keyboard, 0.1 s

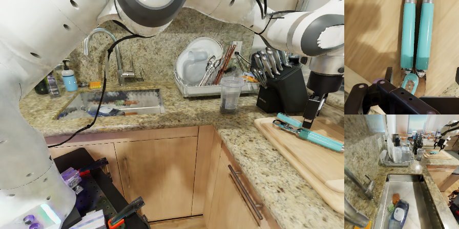R 447 284 486, 11 99 4, -72 10 -68, 89. Camera 385, 0 47 88, 100 0 0

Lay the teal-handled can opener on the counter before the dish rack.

> f5 w1
